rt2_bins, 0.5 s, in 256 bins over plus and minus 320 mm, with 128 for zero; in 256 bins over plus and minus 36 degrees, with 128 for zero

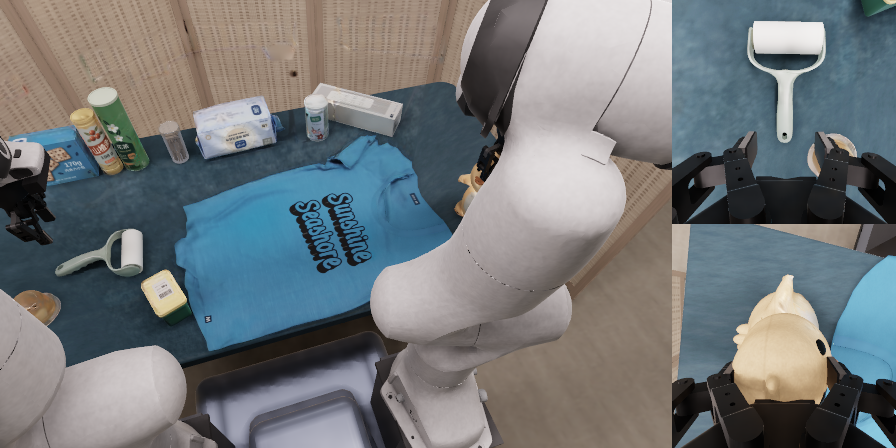R 335 -541 171, 0 0 -100, -23 97 0, 69. L 466 409 162, 0 -4 -100, -100 0 0, 52. Camera -198 -10 861, 57 -17 -80, -29 -96 0

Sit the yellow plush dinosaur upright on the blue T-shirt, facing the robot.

0 128 128 128 129 127 128 168 128 128 128 128 128 128 101
